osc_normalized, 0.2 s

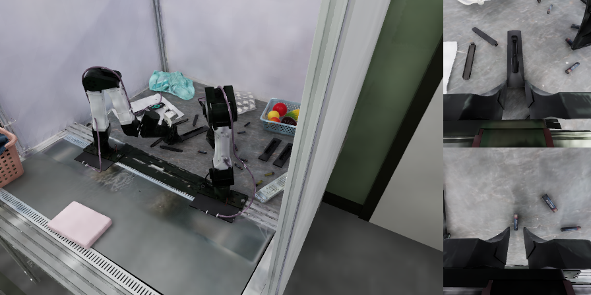R 248 -161 27, 37 -2 -93, -6 -100 0, 31. L 235 48 18, 80 -46 -37, -50 -87 0, 44. Camera -712 -644 902, 70 33 -64, 43 -90 0

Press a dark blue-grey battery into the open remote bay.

[-0.001, -0.001, -0.026, 0.000, 0.000, 0.000, 0.29, 0.000, 0.000, 0.000, 0.002, -0.005, 0.000, 1.00]
